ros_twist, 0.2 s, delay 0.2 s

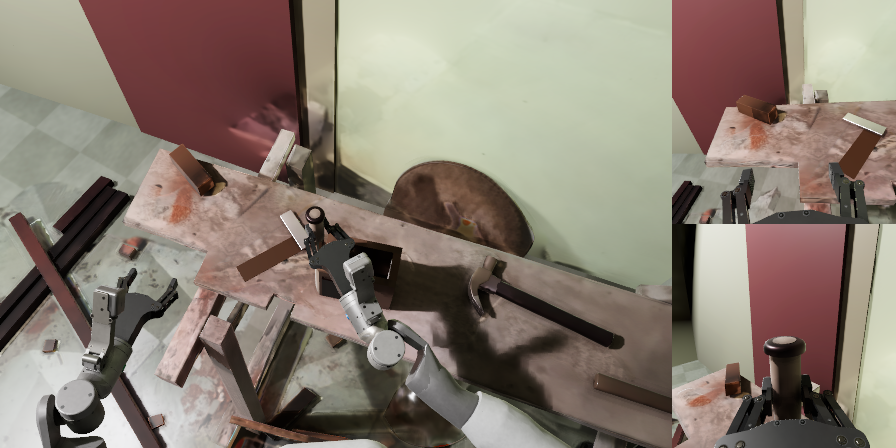R 544 17 227, 89 44 15, 43 -90 4, 26. L 469 322 184, 93 -27 -24, -28 -96 -1, 72. Camera 48 10 1171, 47 -3 -88, -4 -100 1

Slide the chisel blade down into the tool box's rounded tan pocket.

right_twist: {linear: {x: 0.002, y: -0.001, z: -0.014}, angular: {x: 0.00, y: 0.00, z: 0.00}}
right_gripper: {position: 0.000}
left_twist: {linear: {x: 0.000, y: 0.000, z: 0.000}, angular: {x: 0.00, y: 0.00, z: 0.00}}
left_gripper: {position: 0.072}
